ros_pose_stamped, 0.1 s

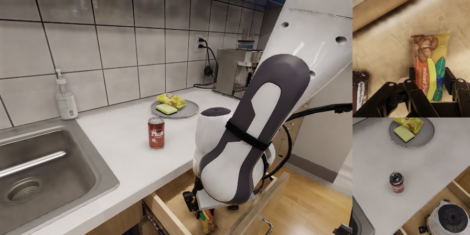R 500 49 51, -2 0 -100, 49 87 -1, 43. Camera 301 363 545, 66 -62 -42, -67 -74 2
pose: {position: {x: 0.5003, y: 0.0493, z: 0.0513}, orientation: {x: -0.252, y: -0.968, z: 0.002, w: 0.009}}
gripper: {position: 0.0426}

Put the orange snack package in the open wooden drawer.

pose: {position: {x: 0.4993, y: 0.0525, z: 0.0482}, orientation: {x: -0.251, y: -0.968, z: -0.004, w: 0.011}}
gripper: {position: 0.0822}
